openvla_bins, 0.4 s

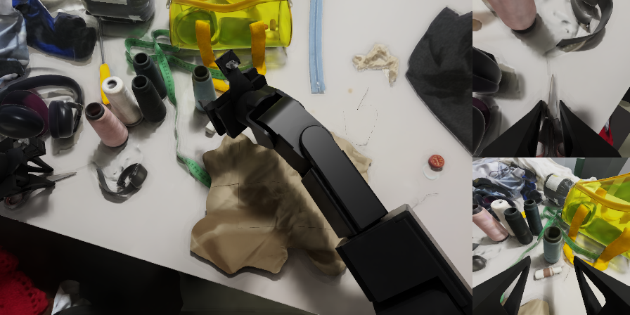R -33 -120 612, -59 -41 69, 72 -65 24, 70. L -375 38 654, 42 20 88, 30 89 -35, 28. Camera 632, -1 -36 -93

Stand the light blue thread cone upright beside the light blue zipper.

109 116 148 128 128 128 183 131 126 128 128 129 129 70
